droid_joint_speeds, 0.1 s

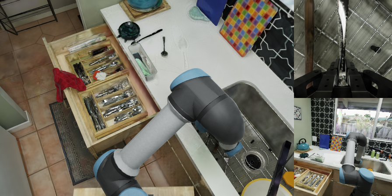R joints -237 -38 107 -158 -90 150, 429 -410 -183, 0 0 -100, 46 89 0, 10. Camera -91 -41 1058, 51 -1 -86, -2 -100 0

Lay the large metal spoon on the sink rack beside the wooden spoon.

[0.00, 0.08, -0.01, -0.07, 0.00, 0.00, 1.00]
